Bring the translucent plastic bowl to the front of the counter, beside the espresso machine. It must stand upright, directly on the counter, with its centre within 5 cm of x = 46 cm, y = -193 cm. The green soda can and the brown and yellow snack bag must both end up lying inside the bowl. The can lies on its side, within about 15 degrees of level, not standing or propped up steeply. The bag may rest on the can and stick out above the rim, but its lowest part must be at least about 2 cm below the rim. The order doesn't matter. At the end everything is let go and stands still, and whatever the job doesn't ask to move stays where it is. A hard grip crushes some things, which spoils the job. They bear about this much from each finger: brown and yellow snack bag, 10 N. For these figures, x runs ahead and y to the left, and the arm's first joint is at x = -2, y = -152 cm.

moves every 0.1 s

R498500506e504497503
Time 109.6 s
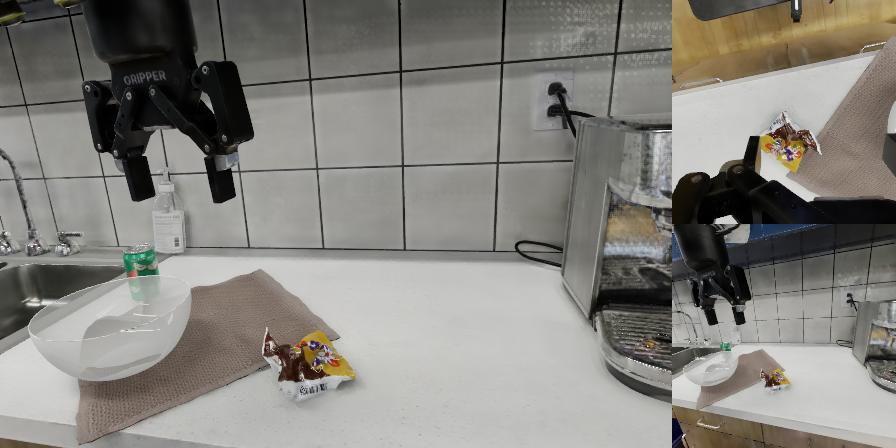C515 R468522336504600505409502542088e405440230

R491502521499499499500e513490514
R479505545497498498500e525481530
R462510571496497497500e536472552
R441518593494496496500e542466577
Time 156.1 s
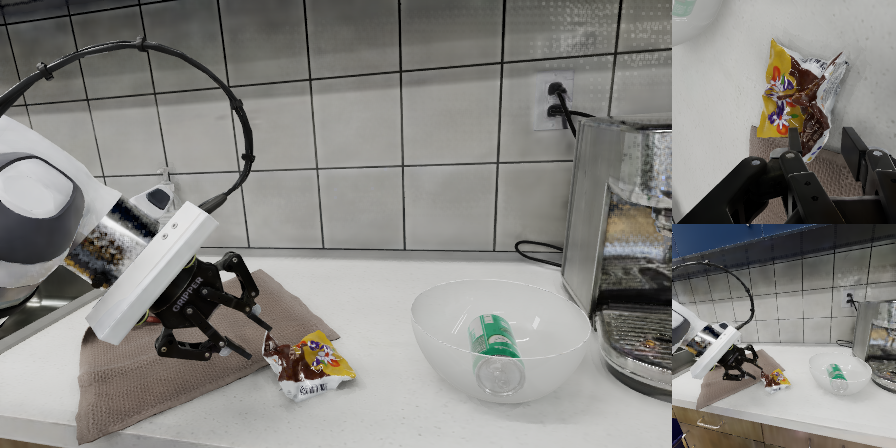C515 R474570363560575526438565455036e374448300

R507502504
R507502506
R507502507
R506502507
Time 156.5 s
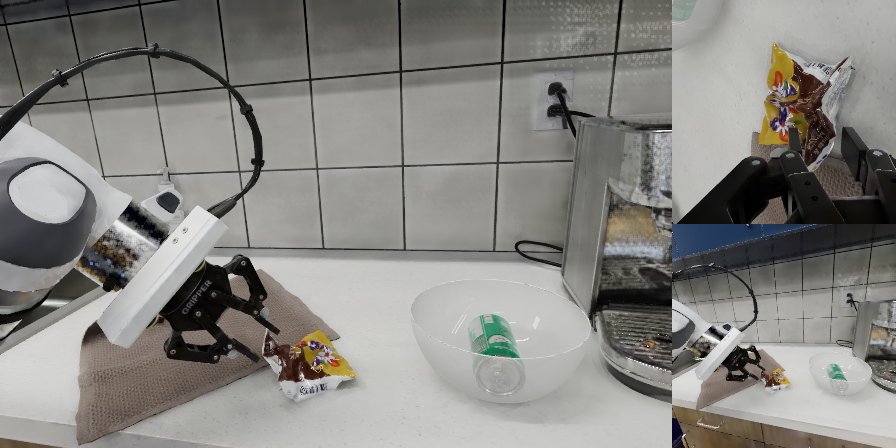C515 R476571363560576525438565456036e375449303

R506502507
R507502507
R506502507
R506502507
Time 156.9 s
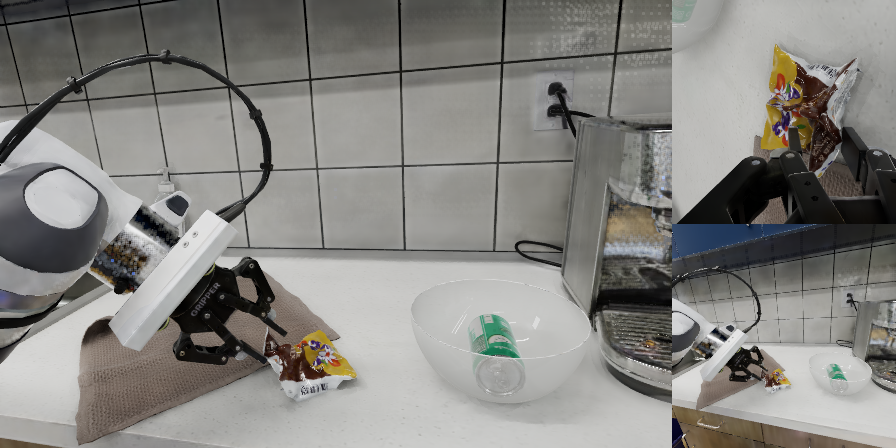C515 R478573364561576525437565456036e377450307

R506503508
R505502507
R505503507
R504505507
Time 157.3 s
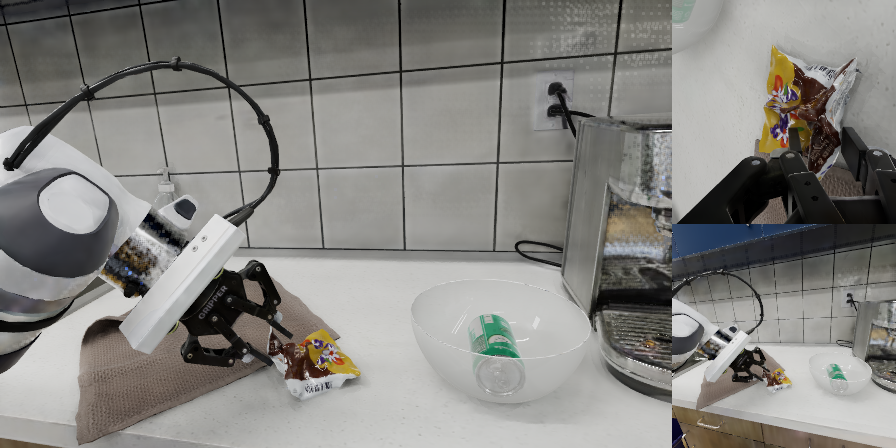C515 R480574365560576525437565456036e378451310

R503504506
R503505506
R503505507
R502504506
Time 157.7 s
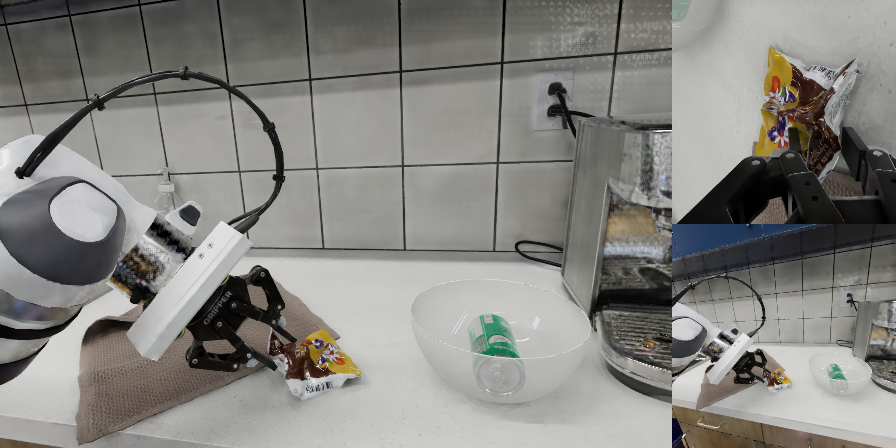C515 R481576365561576525438565456036e379453313

R502504506
R502505506
R501506506
R501508505
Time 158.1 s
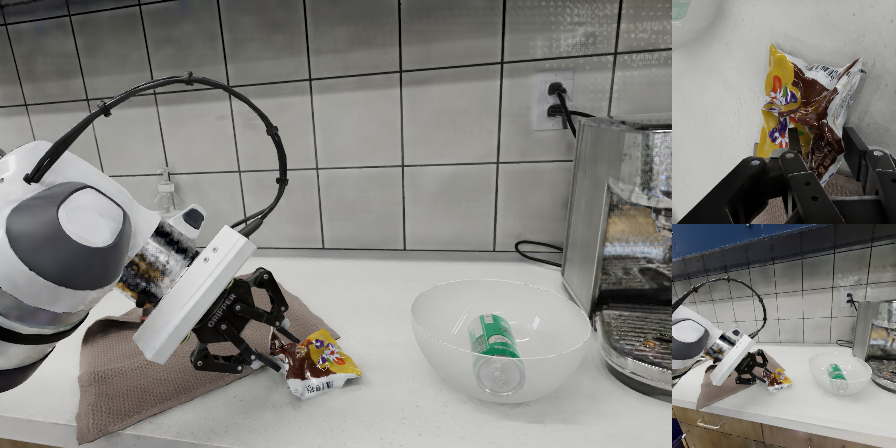C515 R481577366561575526438565456036e379454316

R500510504
R500511503
R499512503
R499512503
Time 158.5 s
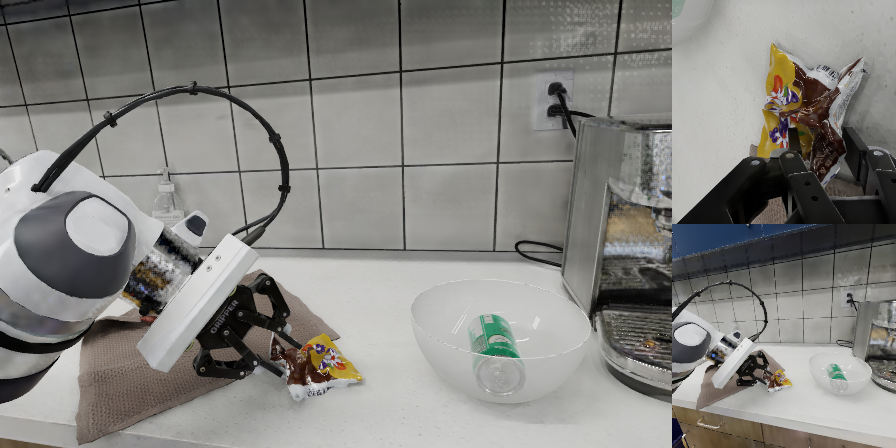C515 R482579366561575526438565457036e380456318

R499509503
R499507503
R498506502
R497506502
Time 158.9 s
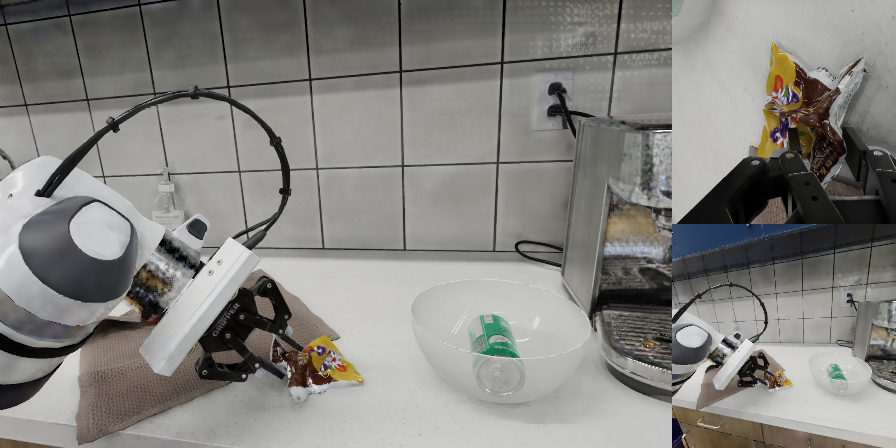C515 R482580367561574527439566457036e379458319

R497506502
R497505502
R497505502
R497505502
R497506502501499498500
R498506502502499496500
R498506502503498493500
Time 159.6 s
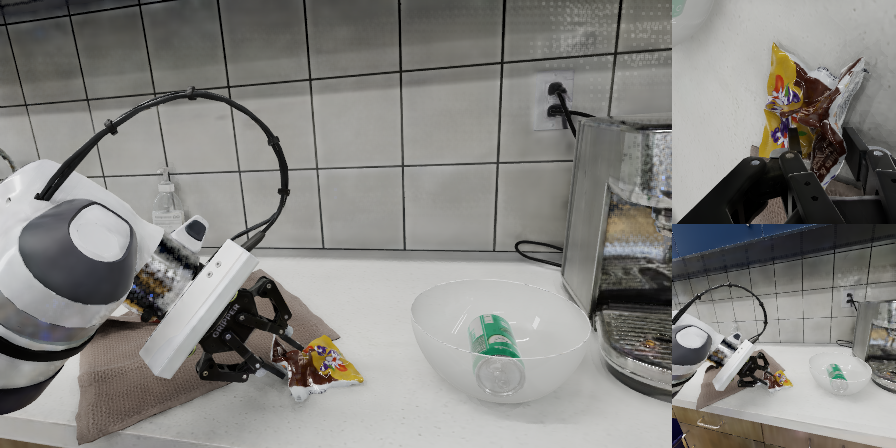C515 R482580367562573528440568458036e377460320

R498506501504498492500
R498506501504498491500
R497506500504498490500
R498506500504499490500
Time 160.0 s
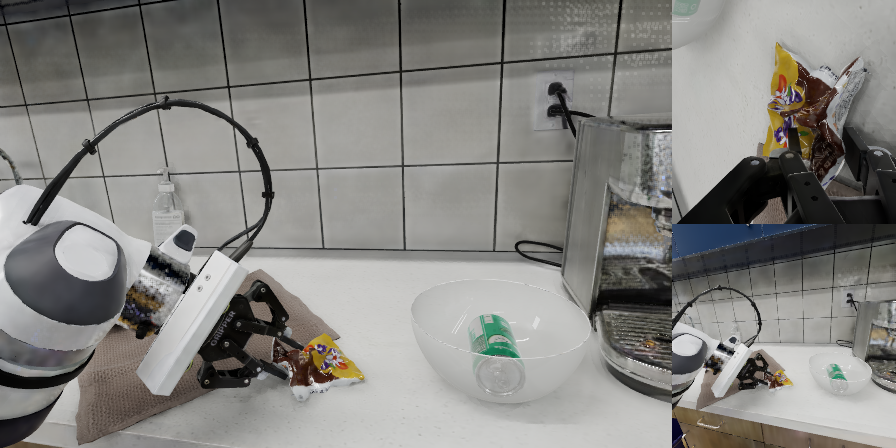C515 R483580367567567532446574460037e370470323

R498506500505499490500
R499506500505499490500
R499507500504498490500
R499507500503499492500
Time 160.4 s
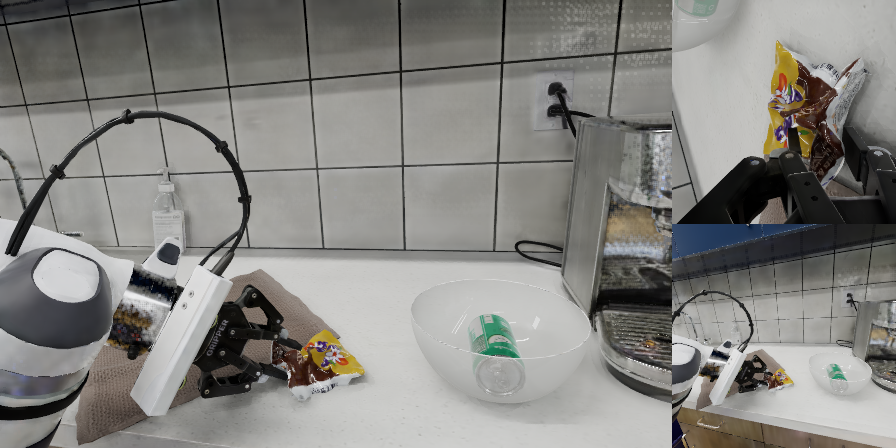C515 R483580367573558536453581464037e362481322

R499507500501499495500
R499507500
R499507500
R498507500
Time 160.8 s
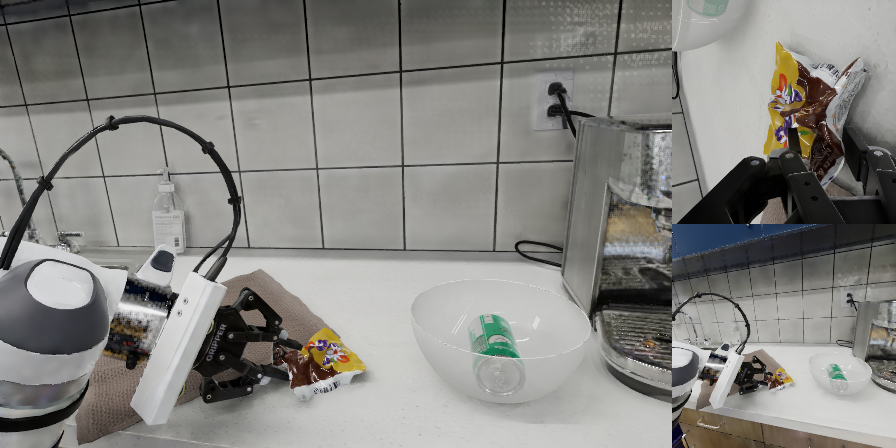C515 R483580367575555537457583464037e359487321

R497507501
R497507501
R497507501
R499488500
R501470500
R505447500
R507429500
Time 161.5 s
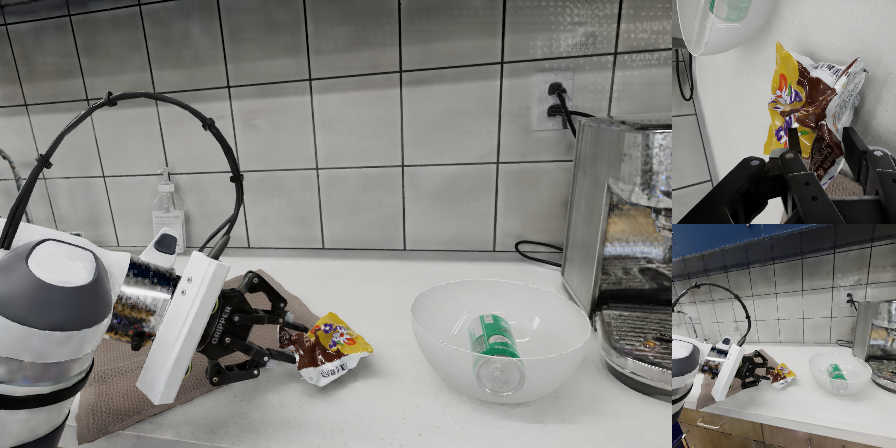C515 R486571368577552538459585465037e359483319

R510426497499501503500
R512432493498502505500
R522458490497510507500
R530480490497517507500
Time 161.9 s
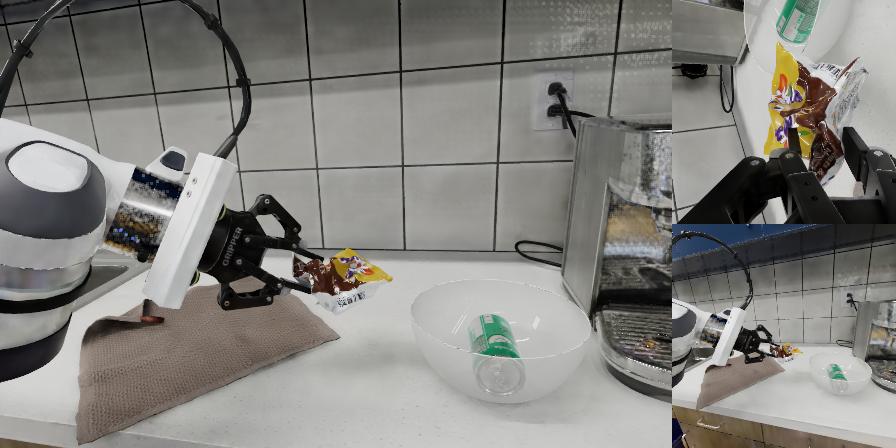C515 R493550367579551533457585469037e362467311

R537497493497521506500
R542500499498523504500
R533499502500517503500
R535500503501515505500
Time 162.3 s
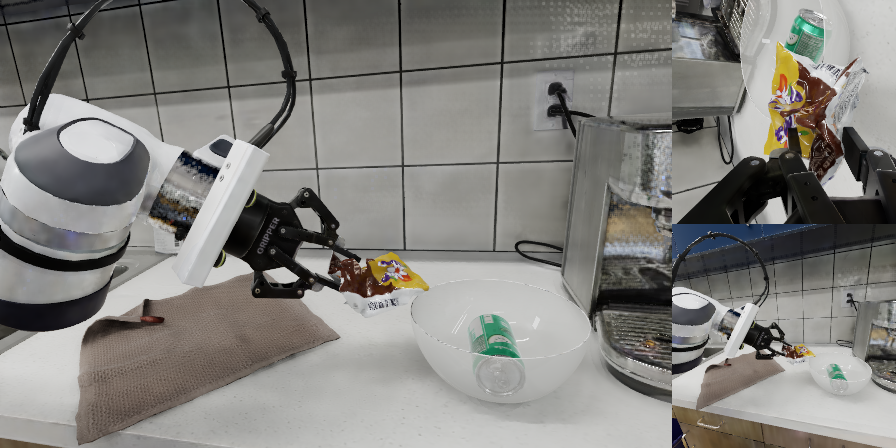C515 R504550365582555515449583477037e367464314

R538502502501514508500
R535503501501513509500
R538504503502510514500
R540505505503508518500
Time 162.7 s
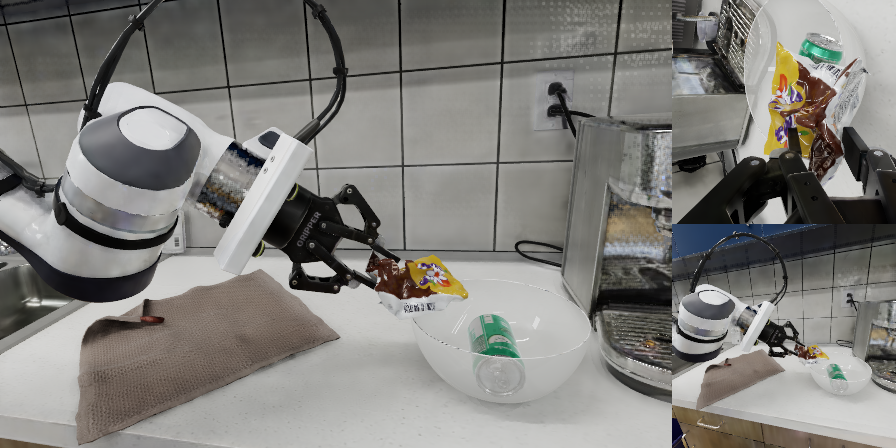C515 R516551364581559504442580485037e377461320

R539505505502506520500
R542505506502505522500
R543504507503504524500
R541502508504504523500
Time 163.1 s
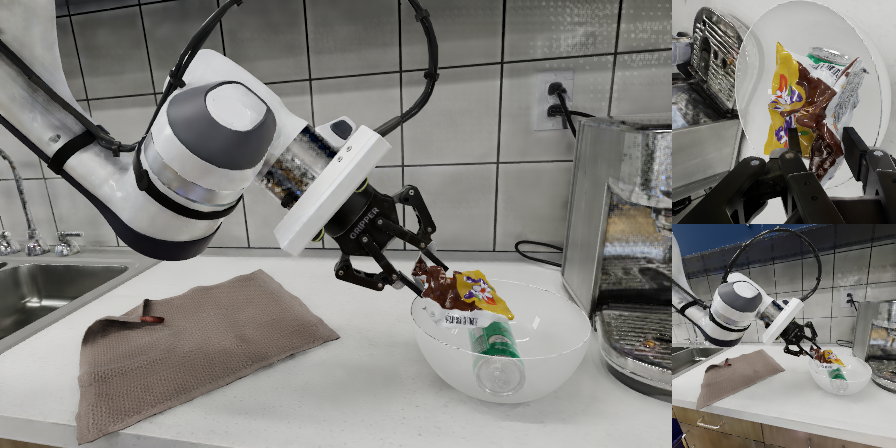C515 R529554363570571498429570492037e398450322

R539503509504503522500
R535503509504502520500
R530503509504501518500
R525500509503501515500
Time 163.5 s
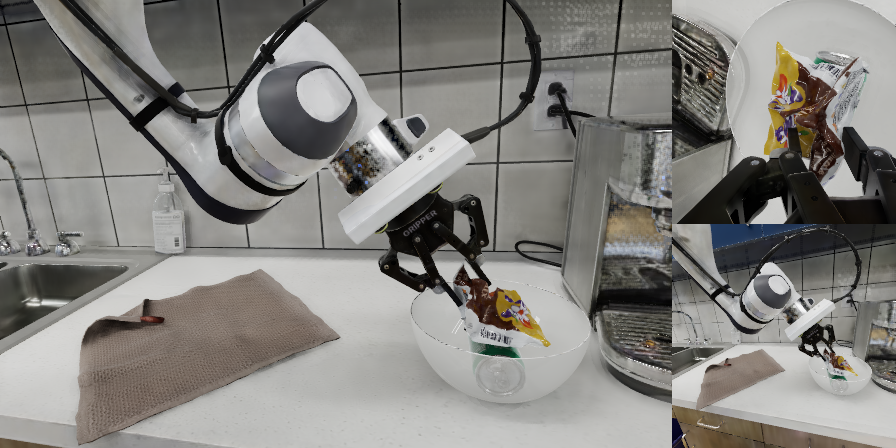C515 R539558363557582496418557498037e419444318

R517495508503500511500
R511496509502499509500
R507498508502499507500e511501499
R505499507502499507500e506503503
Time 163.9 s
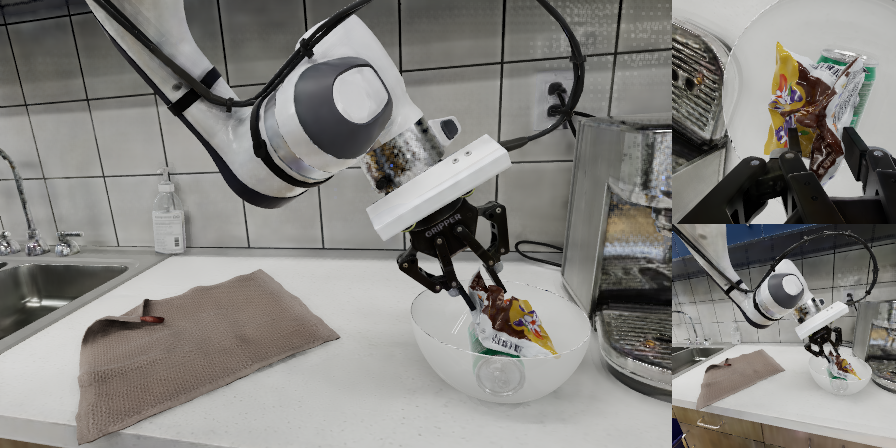C515 R544560363549587497413549501037e428444317

R507498506501499506500
R509499505500499504500
R511499505500499504500
R511499504500499504500
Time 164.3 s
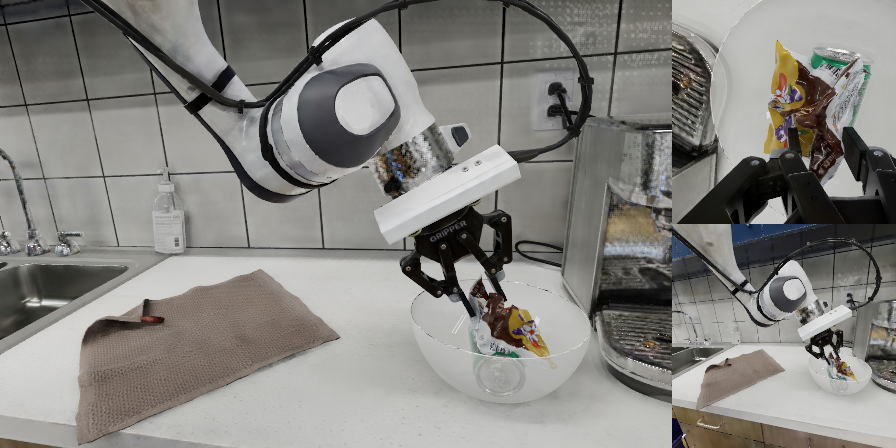C515 R544563364545590497411545504037e429445318

R510496504500498503500e498509512
R507495503500498502500e494508511
R504495504499497501500
R502495504498497500500
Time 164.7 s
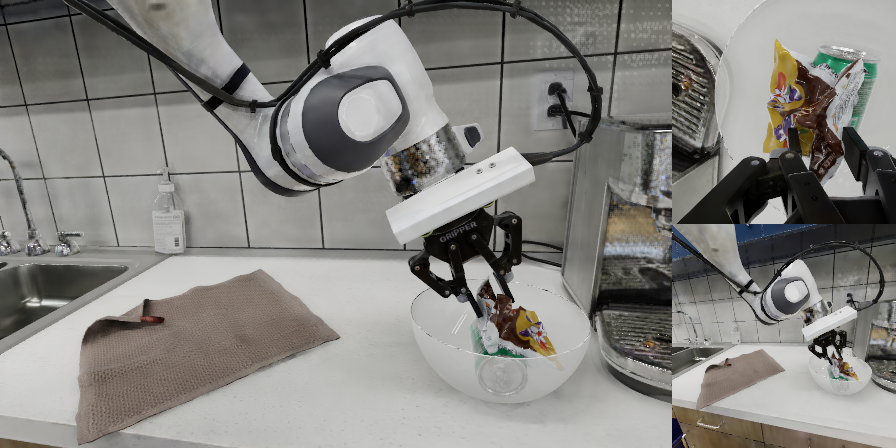C515 R546563364543590498410543504036e430447320

R501494503498497501500
R501494503
R501494502
R501494502
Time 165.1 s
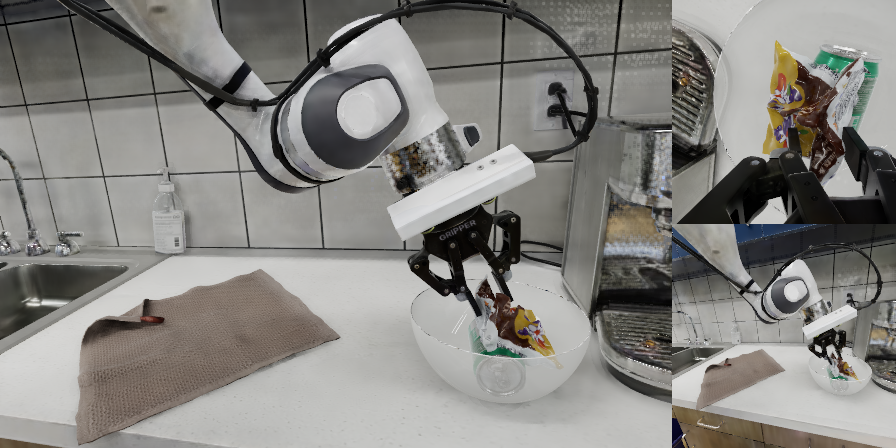C515 R546563364542591497409542502036e429447321

R502495501
R503495500
R503497499
R502498499
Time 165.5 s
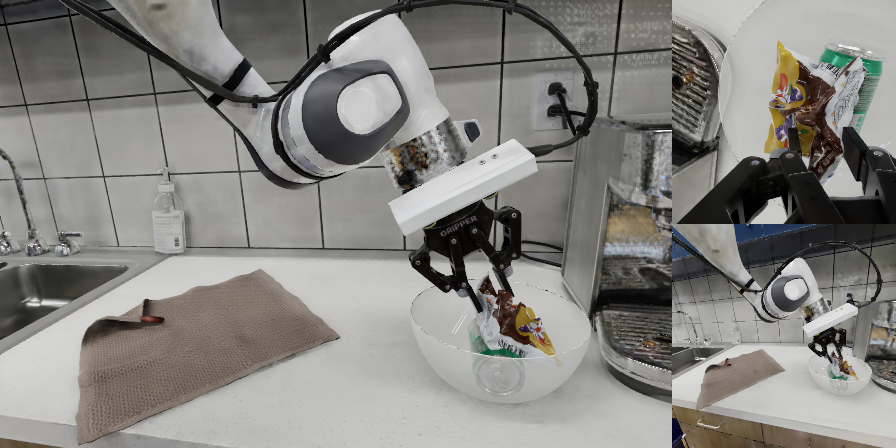C515 R546562365542591498409542501036e429447321

hold
hold
hold
hold
R500500500501501500521
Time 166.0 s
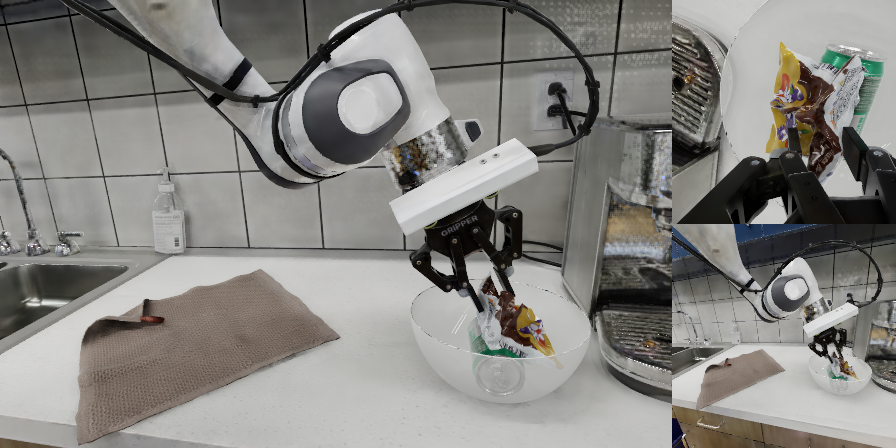C515 R547562364542591497409542501037e429447321

R500500500501501500521
R500500500501501500519
R500500500501500500510
hold
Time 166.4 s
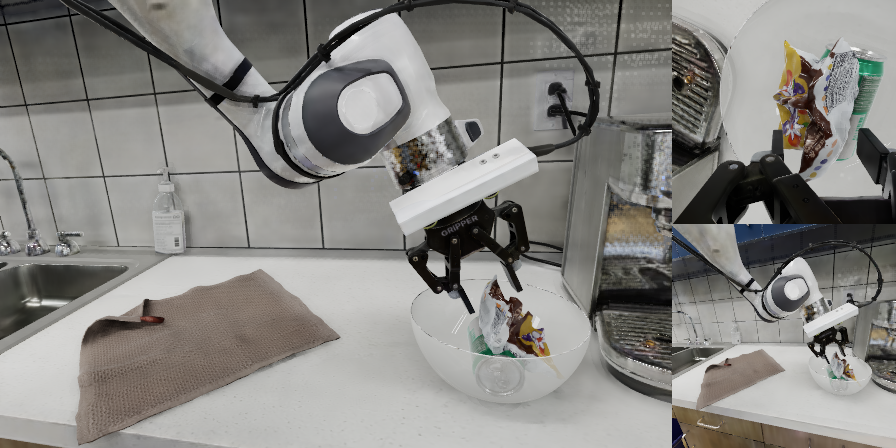C515 R547562364542591498409542502058e429447321

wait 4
R499500502
R499500502
R499500502
R496494501
R493488500
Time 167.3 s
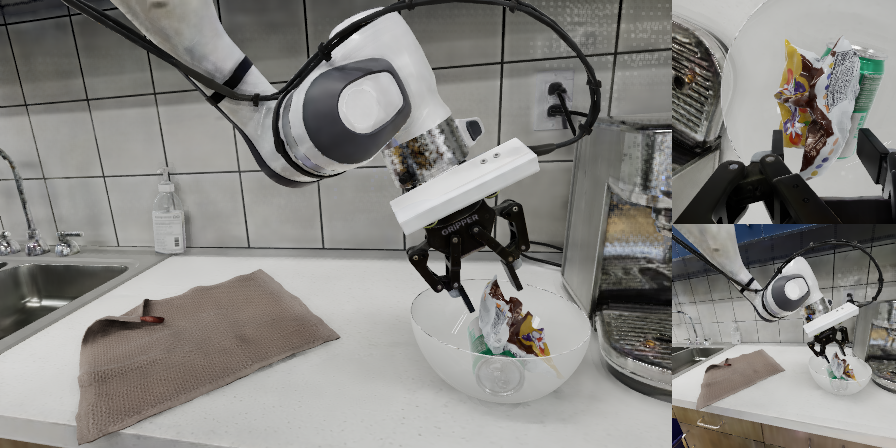C515 R547562365542591498409542502058e429447321

R486475500
R479465499e470486485
R470462499e465483480
R464463500
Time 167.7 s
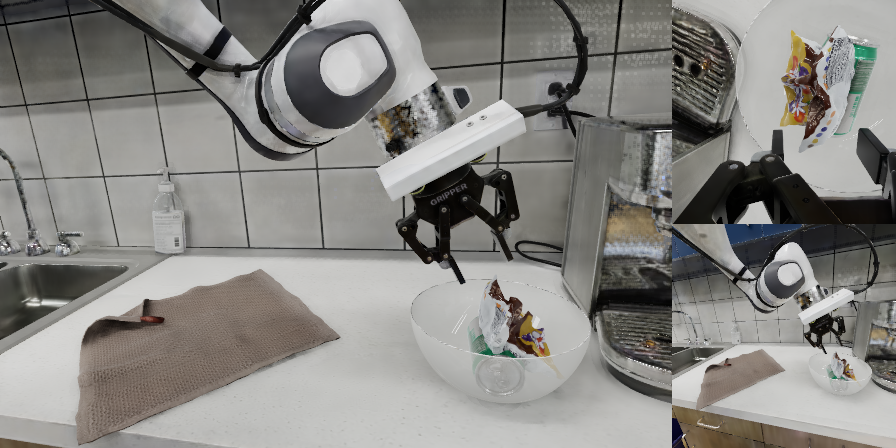C515 R543551367544590500410544501058e422443317

R466472499
R472480496497502501500
R482490492497502501500
R490496490497503501500
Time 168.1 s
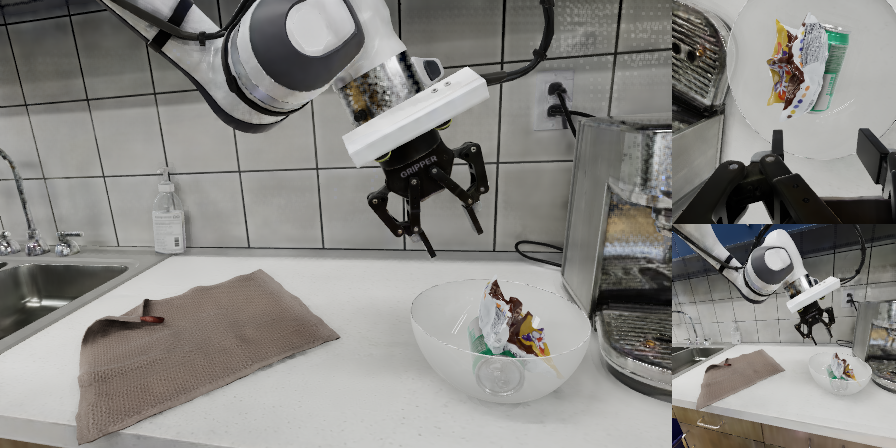C515 R536545369543590501410543501058e416440313

R495499489497503500500
R497499490497502500500
R497499491497502500500
R497499493497502500500
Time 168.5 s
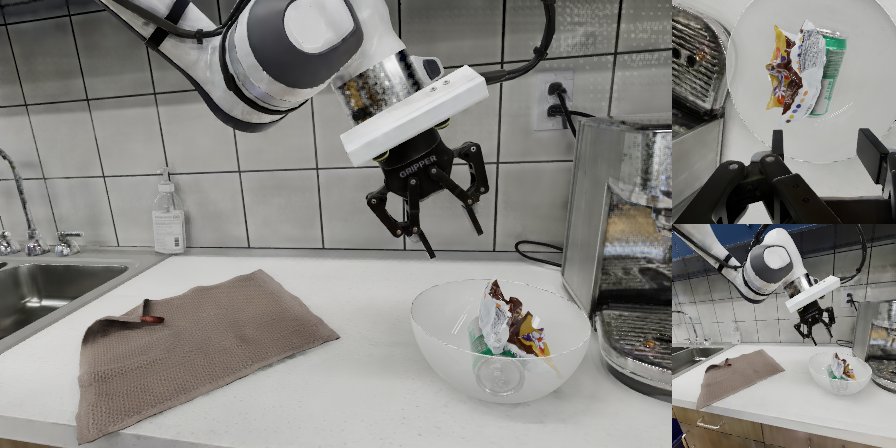C515 R535544367543590500410543502058e415440312

R497500494497502500500
R498500497
R499500498
hold
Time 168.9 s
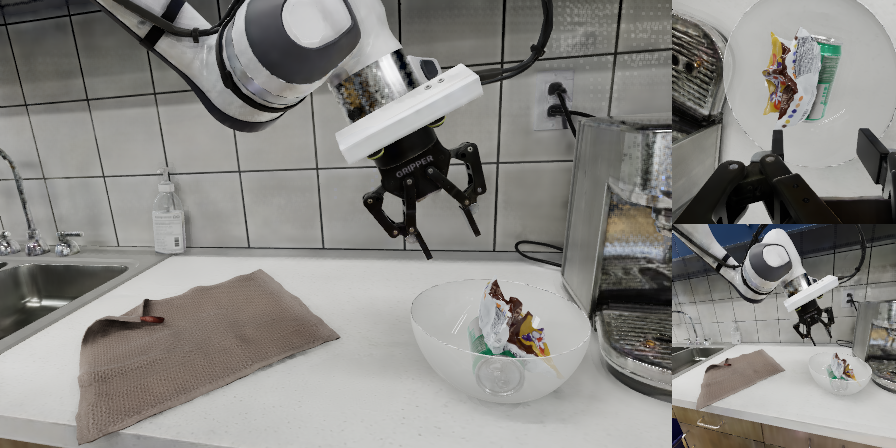C515 R534544367542591498409542502058e415440312

hold
hold
hold
hold
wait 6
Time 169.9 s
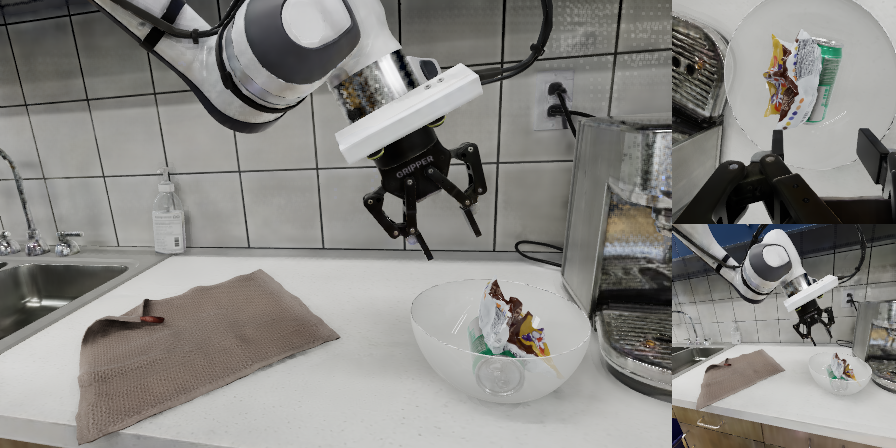C515 R534545366543590498410543502058e414440312

hold
hold
hold
hold
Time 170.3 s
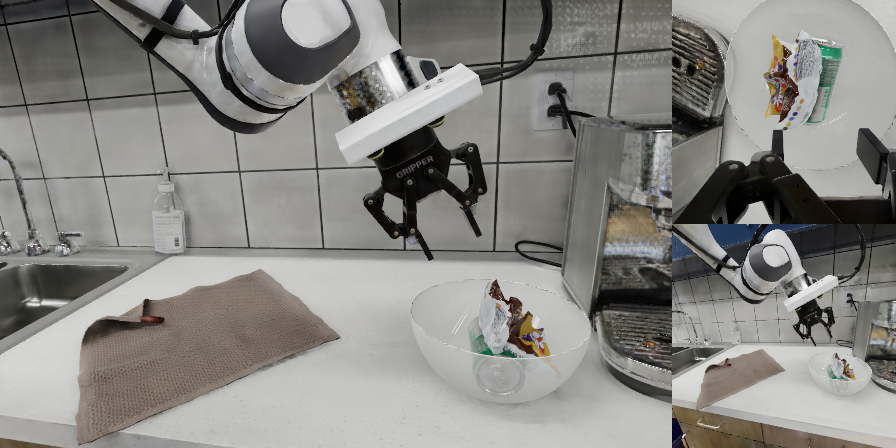C515 R535545366543590497410543502058e414440312

done
